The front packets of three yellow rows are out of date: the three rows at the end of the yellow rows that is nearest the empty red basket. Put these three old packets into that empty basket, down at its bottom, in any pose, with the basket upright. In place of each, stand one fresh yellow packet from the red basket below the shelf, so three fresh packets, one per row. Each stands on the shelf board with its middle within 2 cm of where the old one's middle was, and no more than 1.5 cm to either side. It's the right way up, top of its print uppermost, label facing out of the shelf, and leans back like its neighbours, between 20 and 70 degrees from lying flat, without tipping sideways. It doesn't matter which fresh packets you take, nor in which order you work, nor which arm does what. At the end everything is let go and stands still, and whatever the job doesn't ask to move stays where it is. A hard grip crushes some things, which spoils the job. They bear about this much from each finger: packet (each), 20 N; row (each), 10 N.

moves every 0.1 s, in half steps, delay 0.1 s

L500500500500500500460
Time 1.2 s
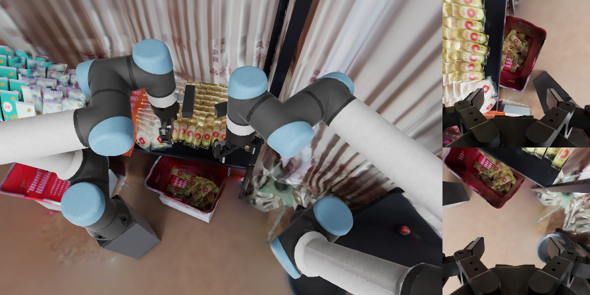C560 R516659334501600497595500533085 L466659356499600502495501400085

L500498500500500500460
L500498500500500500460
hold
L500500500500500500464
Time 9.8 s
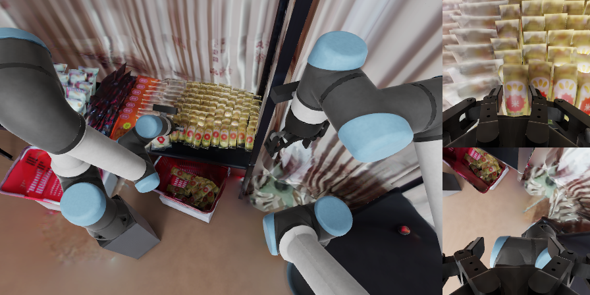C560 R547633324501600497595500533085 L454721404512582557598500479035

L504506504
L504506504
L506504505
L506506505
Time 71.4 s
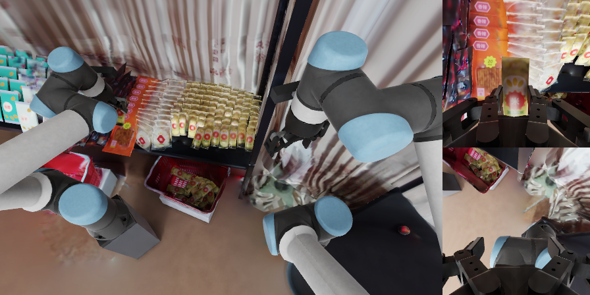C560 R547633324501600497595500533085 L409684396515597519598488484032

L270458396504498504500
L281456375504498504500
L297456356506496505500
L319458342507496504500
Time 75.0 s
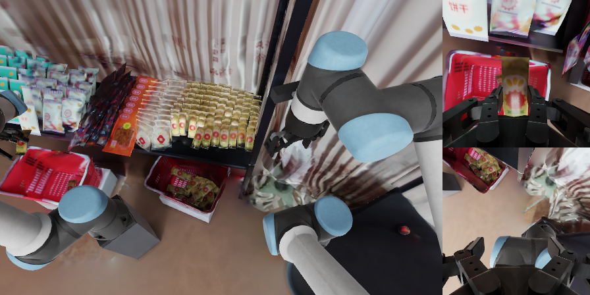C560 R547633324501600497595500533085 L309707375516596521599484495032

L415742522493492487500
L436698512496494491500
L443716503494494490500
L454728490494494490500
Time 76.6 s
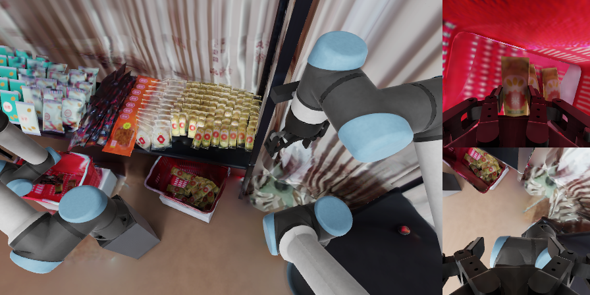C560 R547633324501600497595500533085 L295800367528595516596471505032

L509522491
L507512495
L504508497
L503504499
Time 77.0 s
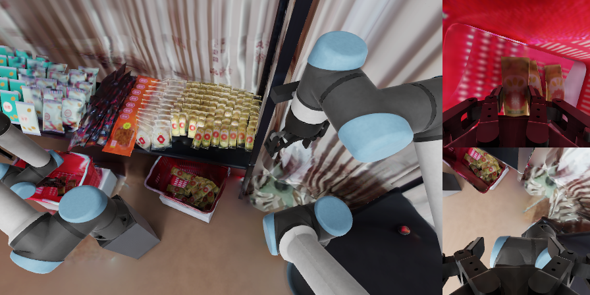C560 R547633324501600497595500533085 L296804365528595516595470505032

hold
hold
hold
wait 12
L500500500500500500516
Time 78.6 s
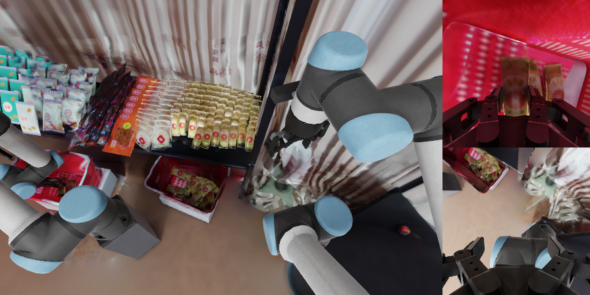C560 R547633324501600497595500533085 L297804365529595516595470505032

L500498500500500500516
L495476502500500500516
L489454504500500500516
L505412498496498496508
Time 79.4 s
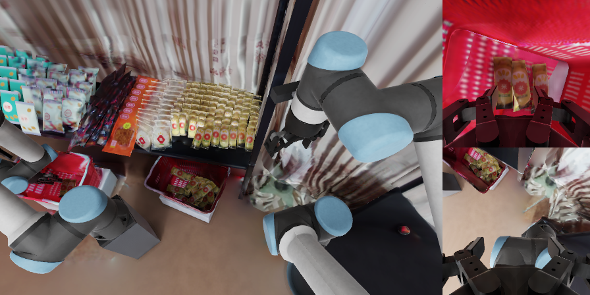C560 R547633324501600497595500533085 L298790365531594513594468507048

L578378483483498489500
L587380483483500489500
L594382482482500491500
L607372482479502492500
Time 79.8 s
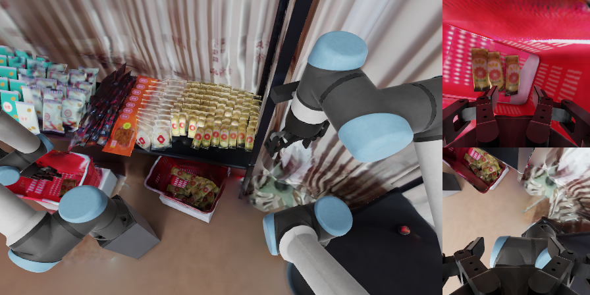C560 R547633324501600497595500533085 L308773364536593507592463510048

L619364481477502493500
L595394485482502496500
L599394485481504497500
L605392483481506502500
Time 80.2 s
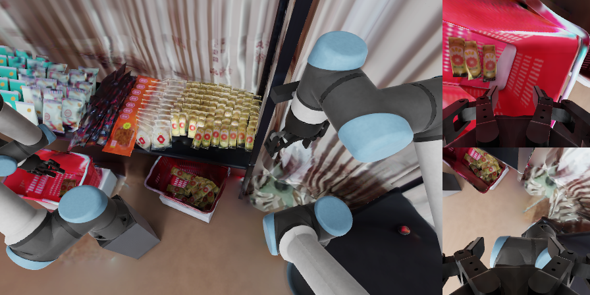C560 R547633324501600497595500533085 L321758362539592499591462513048

L617382480480506504500
L628374477479510507500
L601404481483508507500
L605402479484510510500
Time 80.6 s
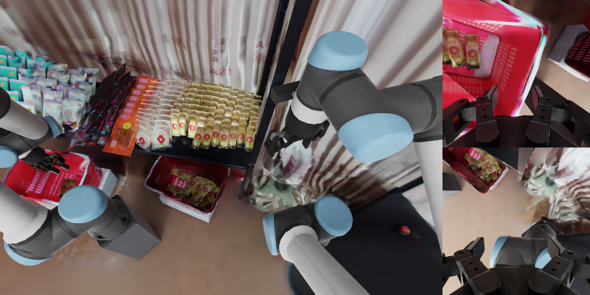C560 R547633324501600497595500533085 L332746361538592492592463513048

L610402477486512515500
L622392476486514520500
L633384475488518528500
L638380475494522535500
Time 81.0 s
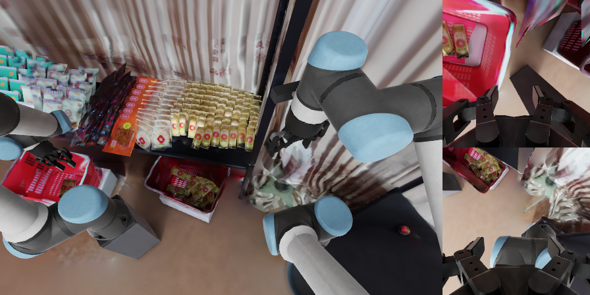C560 R547633324501600497595500533085 L347731359532593483595470511048

L606410480496518530500
L603416487505522534500
L601418495513524536500
L593424502519524534500
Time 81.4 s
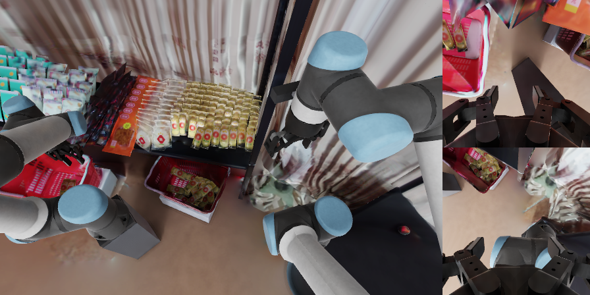C560 R547633324501600497595500533085 L360719357519596480598481504048

L583432508522522531500
L559452507519516521500
L536472505513510513500
L520486501507506508500
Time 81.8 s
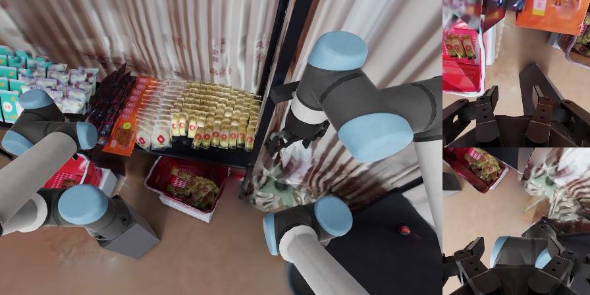C560 R547633324501600497595500533085 L372709358503599487600496493048

L507496499
hold
hold
L499502497
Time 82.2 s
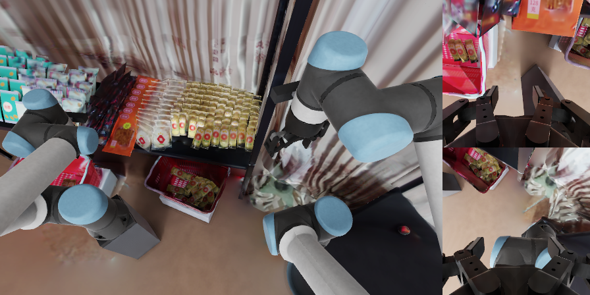C560 R547633324501600497595500533085 L374708358500599490600499491048

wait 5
L505502503
L518508509499502497500
L538518519498504499500
L565530530496506498500
L593542538496510498500
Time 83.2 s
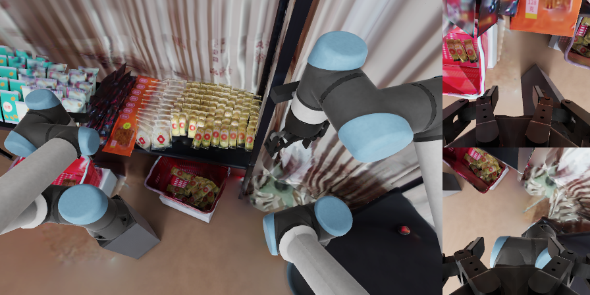C560 R547633324501600497595500533085 L375709359500599489600499490048

L622552539494512499500
L646562535494516499500
L667570523493518501500
L684578507490520502500
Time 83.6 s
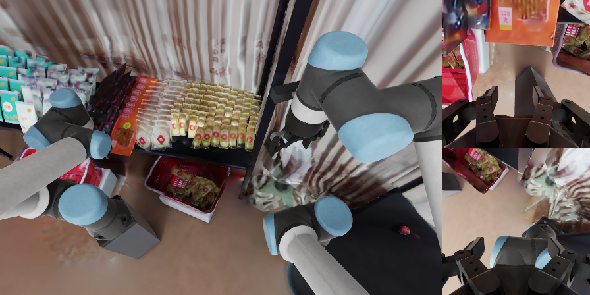C560 R547633324501600497595500533085 L386714363500599487599498486048

L695582486489522504500
L698584463488522505500
L694586438489522508500
L683584417491522509500
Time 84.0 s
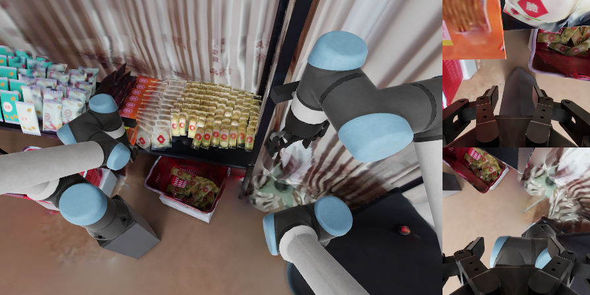C560 R547633324501600497595500533085 L408723364498599483598499478048

L666580397492522512500
L645576385492522512500
L623570380494522513500
L600562380496520513500
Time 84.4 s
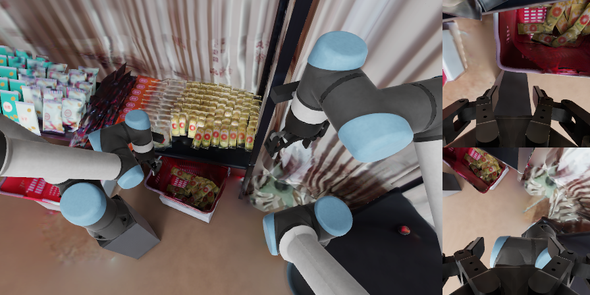C560 R547633324501600497595500533085 L432734353491597480595502468048

L579554387496518512500
L560544398497514510500
L542536416498512508500
L529526438499508506500
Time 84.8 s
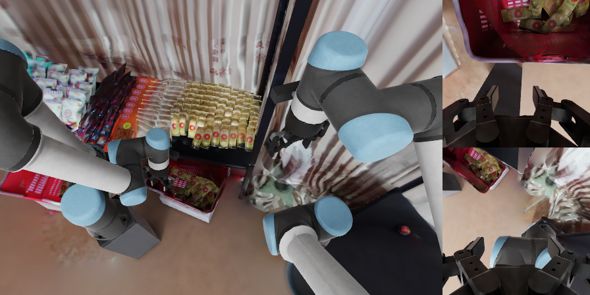C560 R547633324501600497595500533085 L441740341485597479592506461048

L518516460500506504500
L510508476
L506504487
L504502493
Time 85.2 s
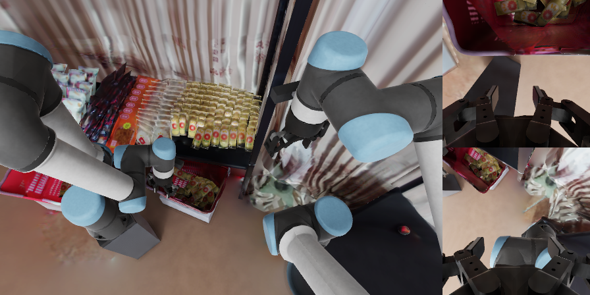C560 R547633324501600497595500533085 L445743334482596480590508458048

L503502495
hold
hold
L506502501
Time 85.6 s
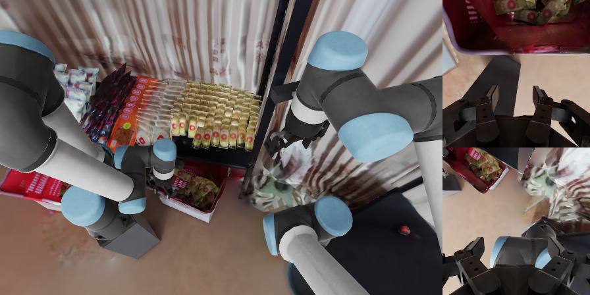C560 R547633324501600497595500533085 L445744333481596480590509458048

L521510506502504496500
L543522513504508493500
L572538522507514490500
L597558529510520485500
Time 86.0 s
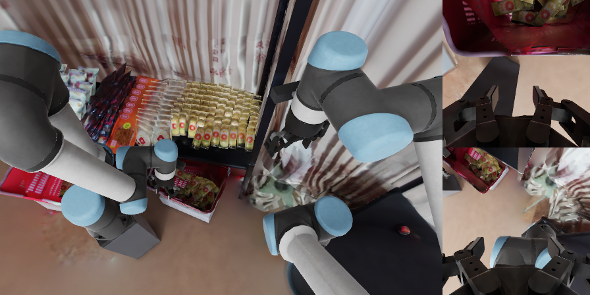C560 R547633324501600497595500533085 L446744333482596480590508457048

L619578535513524482500
L631600539515528479500
L637620540518530478500
L635636539519532476500
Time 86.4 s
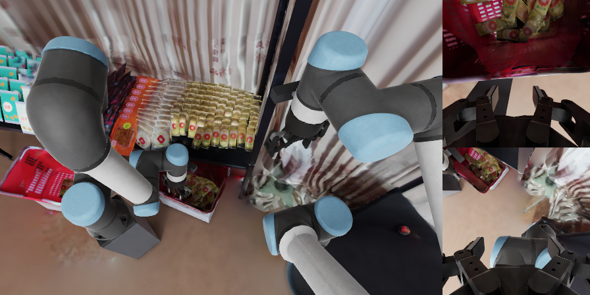C560 R547633324501600497595500533085 L460753337487598486586504449048

L625650536519532476500
L609656532521532477500
L591658528520530479500
L571650524519528480500
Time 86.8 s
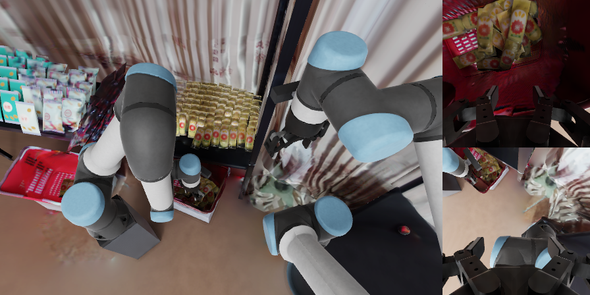C560 R547633324501600497595500533085 L475770341496600495579500438048

L553636520516526481500
L535614515514520485500
L523584512510516489500
L513554509508510493500
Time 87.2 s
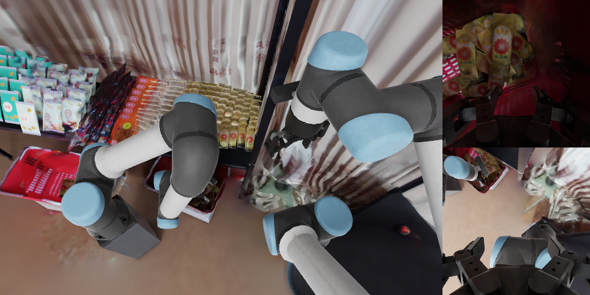C560 R547633324501600497595500533085 L482786343502600501572499431048

L508532506504506496500
L504516504
L503508504
L503504504
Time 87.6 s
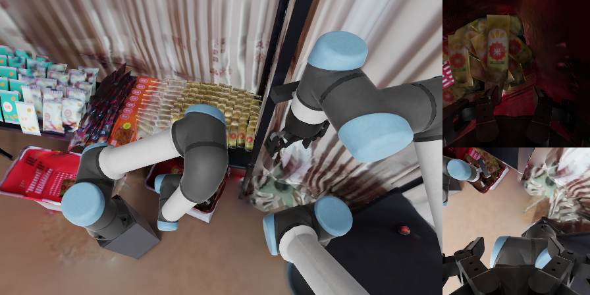C560 R547633324501600497595500533085 L483792344505600504569499428048

L503502504
L503500504
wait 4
L508510520504500496500
L521536562512500486500
L527558603523500476500
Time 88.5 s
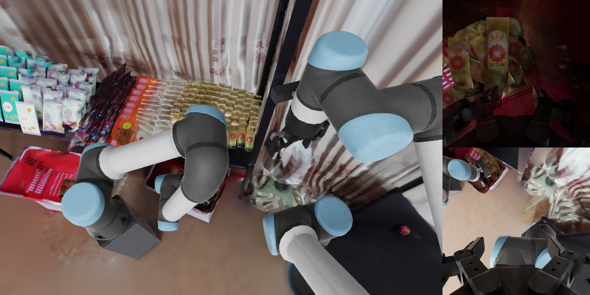C560 R547633324501600497595500533085 L483793344506600504569499428048

L523564615524500474500
L516552593521500479500
L507534562513500487500
L501520534508500493500
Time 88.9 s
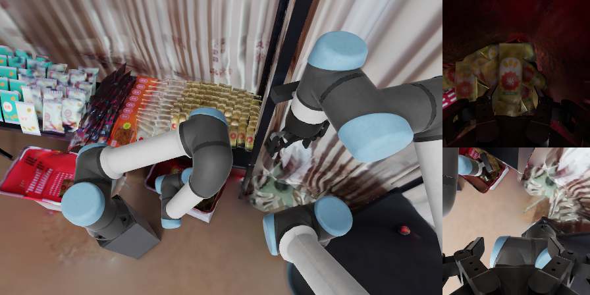C560 R547633324501600497595500533085 L487799356516598513569499427048

L499510515
L499506506
L499504502
hold
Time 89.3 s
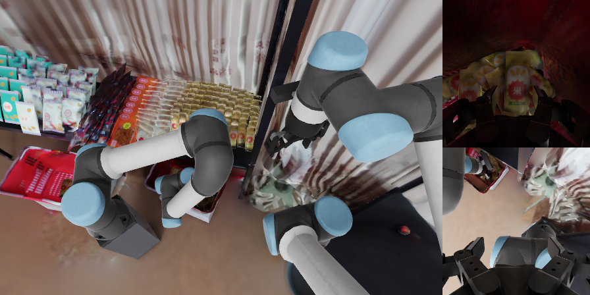C560 R547633324501600497595500533085 L487801359518597516569499427048

hold
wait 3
L503490499499500502500
L505474498495502506500
L505464498494504508500
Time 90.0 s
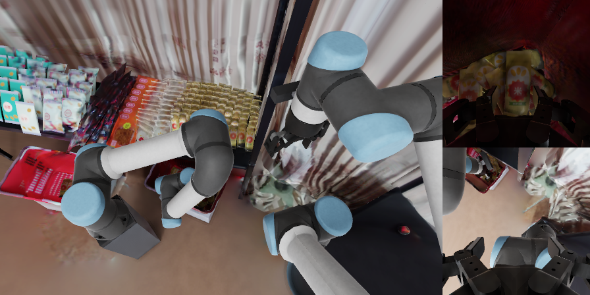C560 R547633324501600497595500533085 L487801359518597516569499427048

L505468498494504508500
L505474498496502504500
L503484499
L503490499
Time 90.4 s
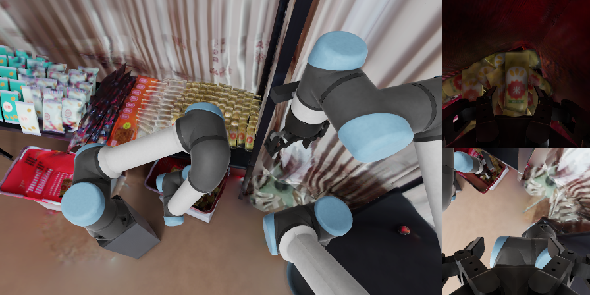C560 R547633324501600497595500533085 L488798359515598514568500426048

L501492498
L500494500
L500496500
hold
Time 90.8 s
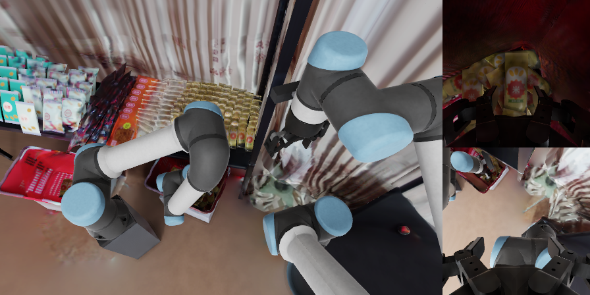C560 R547633324501600497595500533085 L488797359515598513568500426048

hold
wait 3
L500502500500500500493
L502506501500500500493
L502508501500500500493
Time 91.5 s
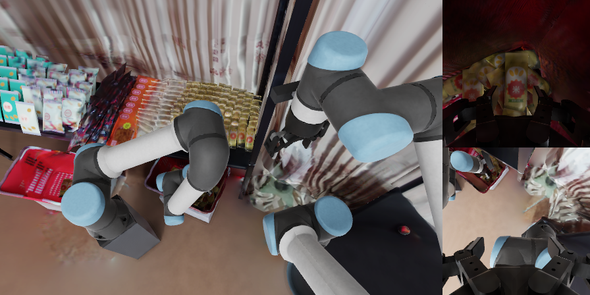C560 R547633324501600497595500533085 L488797359515598513568499426048

L502510501
L502512501
L502514501
L502516501
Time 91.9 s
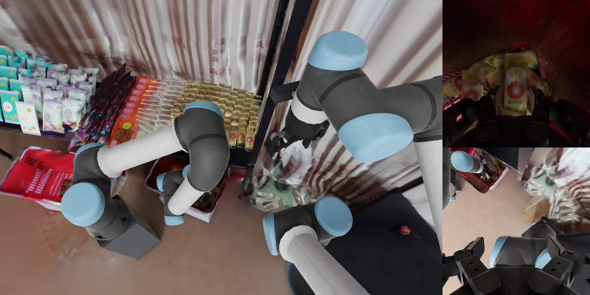C560 R547633324501600497595500533085 L488798359515598513568499426041

L502518501
L502518501
L501518503
L501516503
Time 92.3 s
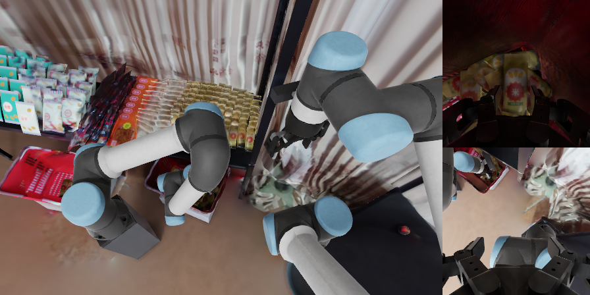C560 R547633324501600497595500533085 L488799360515598513568499426041

L501514503
L502514501
L500514500
L500514500
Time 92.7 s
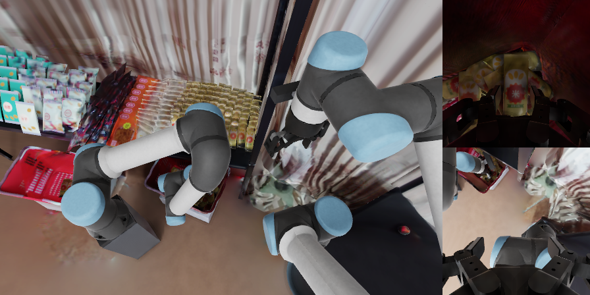C560 R547633324501600497595500533085 L489800360515598513568499426041

L500512500
L500512500
L500512500
L500512500
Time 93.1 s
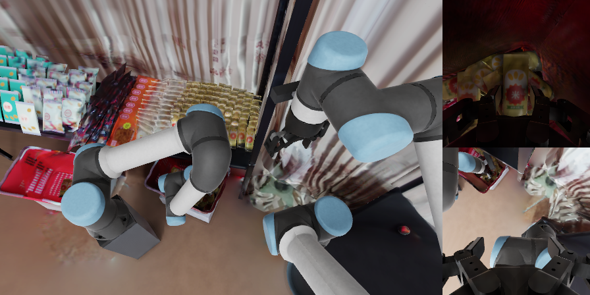C560 R547633324501600497595500533085 L489802360515598513568499426041

L500512500
L501512503
L501512503
L501512503
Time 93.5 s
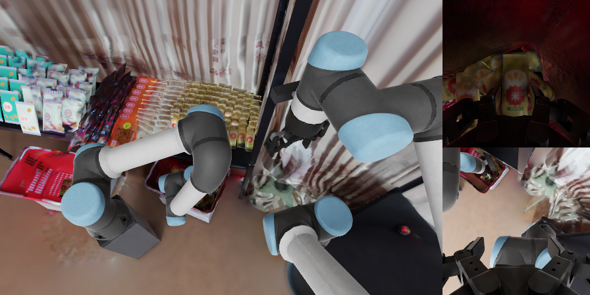C560 R547633324501600497595500533085 L489802360515598513568499426041

L500510500
L500508500
L498506499
L498504499
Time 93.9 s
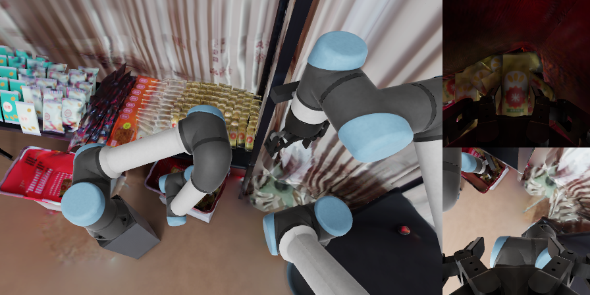C560 R547633324501600497595500533085 L489803360515598513568499426041

L498504499
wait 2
L500502500500500500491
L500500500500500500491
L500500500500500500491
hold
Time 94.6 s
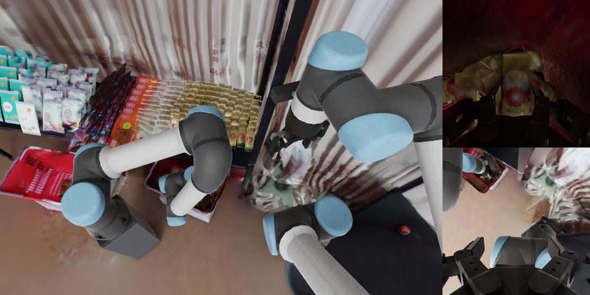C560 R547633324501600497595500533085 L489804360515598513568499426038

hold
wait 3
L508494506
L517490515
L517466515
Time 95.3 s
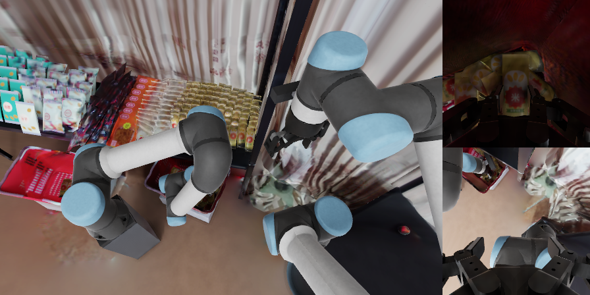C560 R547633324501600497595500533085 L489804360515598513568499426032

L516442513
L508442497496500503500
L500450482495502506500
L493462470494502508500
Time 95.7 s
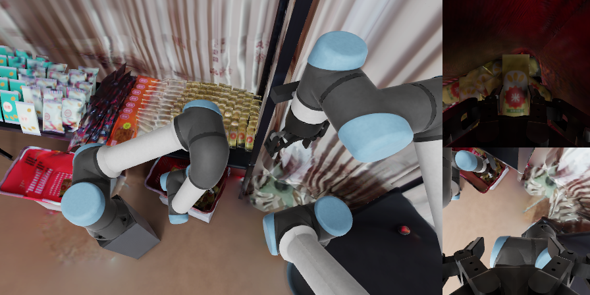C560 R547633324501600497595500533085 L490799361514598513568499426032

L488472461491502509500
L487478455490504511500
L488482453490504511500
L488486461493502510500
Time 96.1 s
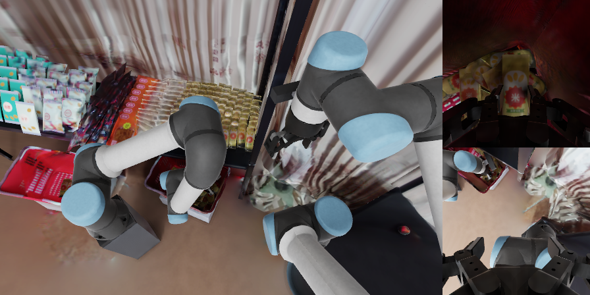C560 R547633324501600497595500533085 L489796357511599509567500426032

L480460445494502517500
L470434431495500524500
L464392442501496525500
L462360456506494523500
